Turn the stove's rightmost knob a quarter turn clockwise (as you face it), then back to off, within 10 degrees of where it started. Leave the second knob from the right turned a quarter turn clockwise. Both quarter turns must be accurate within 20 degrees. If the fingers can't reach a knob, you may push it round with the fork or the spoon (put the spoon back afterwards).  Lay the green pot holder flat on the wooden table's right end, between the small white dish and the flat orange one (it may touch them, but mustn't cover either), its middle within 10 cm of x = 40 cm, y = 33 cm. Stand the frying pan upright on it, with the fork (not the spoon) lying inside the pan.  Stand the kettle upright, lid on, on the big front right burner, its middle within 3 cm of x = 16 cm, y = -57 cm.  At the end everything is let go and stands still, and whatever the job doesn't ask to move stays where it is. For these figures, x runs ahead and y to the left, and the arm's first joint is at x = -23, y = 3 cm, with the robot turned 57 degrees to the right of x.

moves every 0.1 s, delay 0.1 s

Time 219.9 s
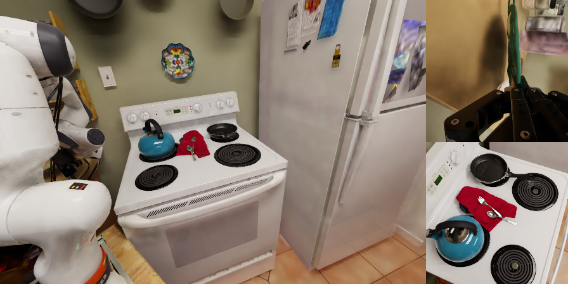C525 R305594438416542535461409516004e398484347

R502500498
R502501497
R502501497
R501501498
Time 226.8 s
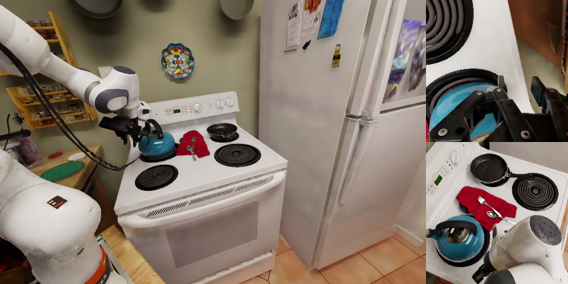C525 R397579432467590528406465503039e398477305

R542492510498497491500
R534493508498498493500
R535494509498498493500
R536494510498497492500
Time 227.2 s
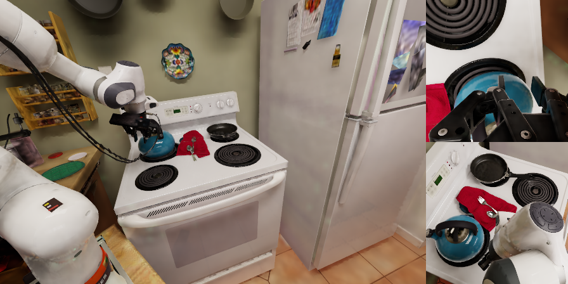C525 R409577435477593527403475501039e398477307

R541494512498497490500
R534494511499498493500
R534497515499498492500
R536499518499498491500
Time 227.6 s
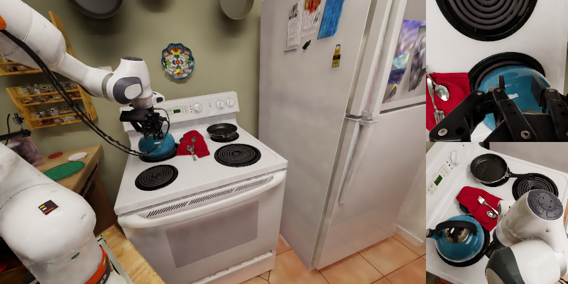C525 R419576437486595526401485499039e399477310

R541500523500497489500
R533500522500498491500
R531503526499499494500
R531505530498501497500
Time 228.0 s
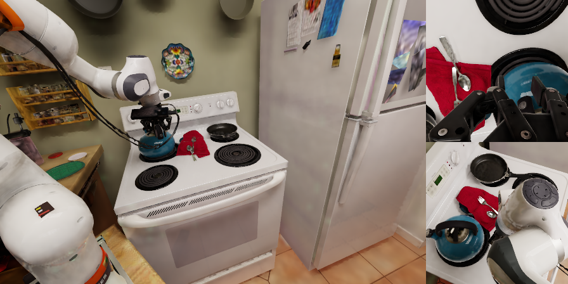C525 R431575442496597525400497496039e402476316

R534507534497501498500
R528507531
R527510534497502501500
R525512537496502502500
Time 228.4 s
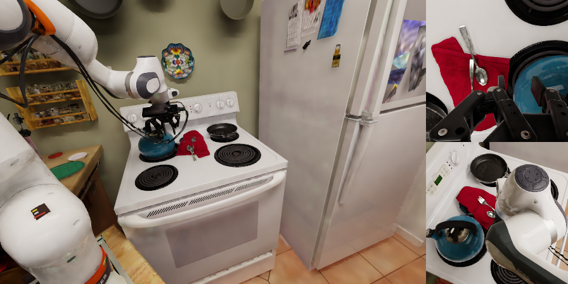C525 R440576448500597524400501496039e407477323

R526513540495502502500
R521512534495502502500
R521514535495502502500
R521515536495502502500
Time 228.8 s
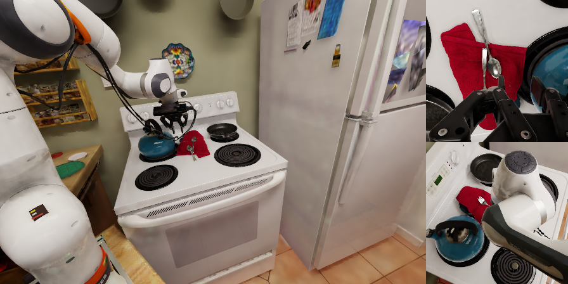C525 R448579459501598522400502498039e416480335

R521515537494502502500
R519513533495502503500
R517513529495502503500
R515512524495502502500
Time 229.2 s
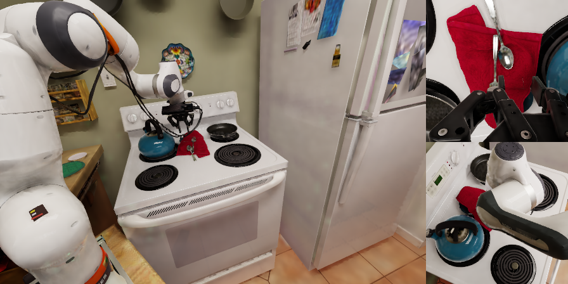C525 R454583468501598519400501499039e423484345

R513510520495502501500
R510508517495502501500
R507507514496501501500
R505507511496501501500
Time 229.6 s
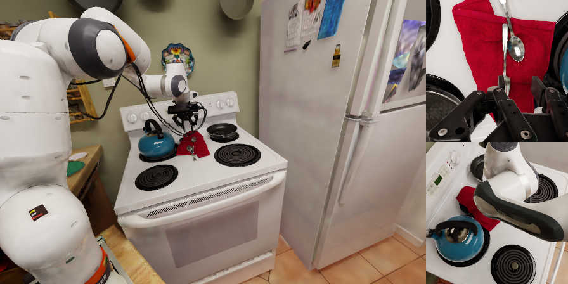C525 R458585474501598517400501500039e428488351

R504507509496501501500
R503507508496501501500
R503507507496501501500
R503507506496501501500
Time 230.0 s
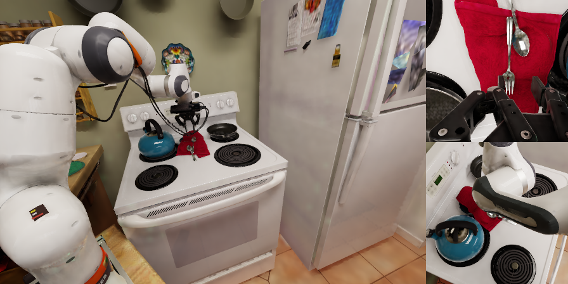C525 R460586478500599517400500501039e430491354

R501506504496500500500
R500505502497500500500
R498504500497500500500
R498504498497501500500
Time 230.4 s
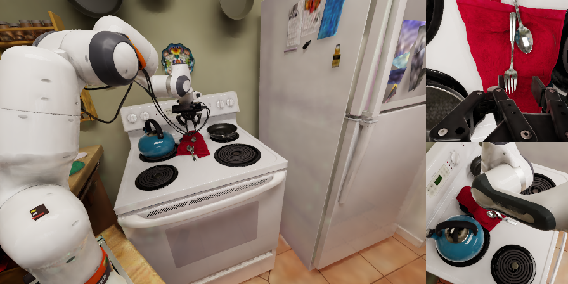C525 R461586479500599516400500501039e431492356

R498504498497501500500
R498504497497500500500
R498504498
R499503499
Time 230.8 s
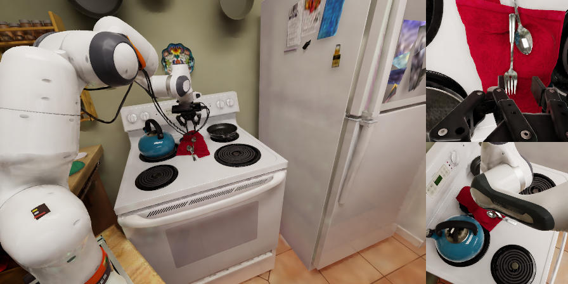C525 R461587479500599515400500501039e431492357

hold
hold
hold
hold
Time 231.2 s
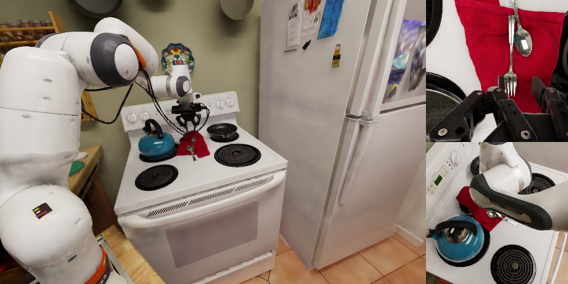C525 R461588479500599514400500501039e430493357

hold
hold
R499512501498499500482
R499524502497499500482
R500534503496498500486
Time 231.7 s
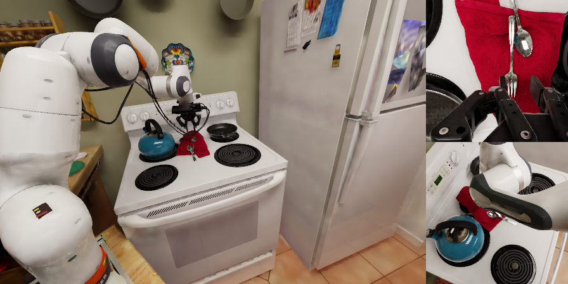C525 R461588479500599513400500501031e431493358

R500537505496498500500
R501532506497498500500
R502525507
R502519507
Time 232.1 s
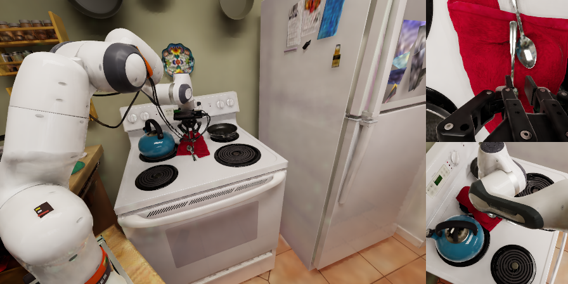C525 R460599478499600508400499499022e433497362

R502513506
R502511506
R502510506
R502509507
